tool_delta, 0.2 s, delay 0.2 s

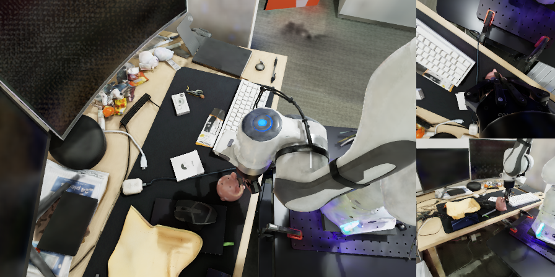R 115 757 256, 6 100 3, 29 1 -96, 2. Camera 839, 0 89 46, 100 0 0

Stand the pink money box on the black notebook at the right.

R492500490499502500540
